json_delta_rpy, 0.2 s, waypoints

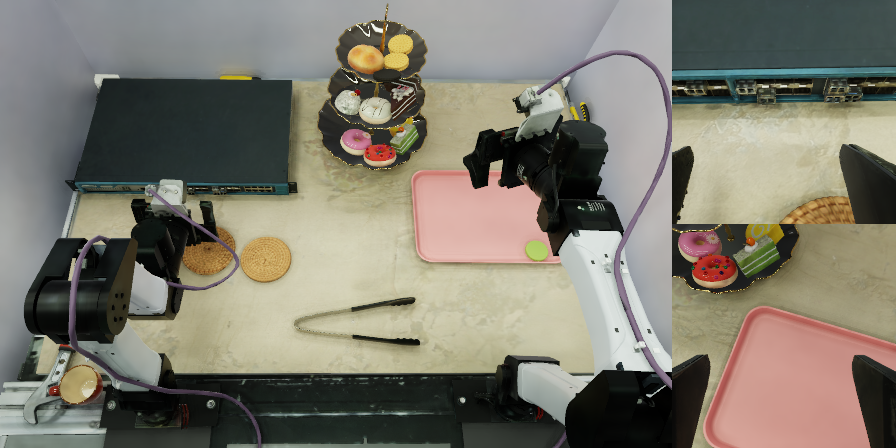R 366 -269 244, 87 28 -40, 30 -95 -2, 87. L 369 299 53, 97 -2 -23, -2 -100 -3, 88. Camera -147 16 954, 47 -2 -88, -2 -100 1

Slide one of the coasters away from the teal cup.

{"right": {"position": {"x": -15.3, "y": -21.2, "z": -6.3}, "rotation": {"roll": -1.1, "pitch": 1.5, "yaw": -10.9}, "grip": 1.00}, "left": {"position": {"x": 0.1, "y": 0.1, "z": 0.1}, "rotation": {"roll": 0.0, "pitch": -0.1, "yaw": 0.0}}}
